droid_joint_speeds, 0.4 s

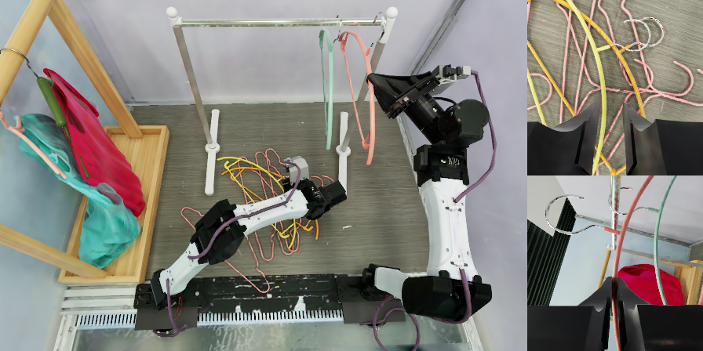R joints -11 72 78 12 -43 93, 365 -222 502, 81 55 21, 26 -2 -96, 7. L joints -66 131 112 -61 -49 -79, 294 -87 80, 73 21 -65, 30 -95 3, 28. Camera -86 28 947, 46 -2 -89, -3 -100 1

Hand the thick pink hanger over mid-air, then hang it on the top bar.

[0.00, 0.00, 0.00, 0.00, 0.00, 0.00, 1.00, 0.00, 0.00, 0.00, 0.01, -0.01, -0.01, 0.69]
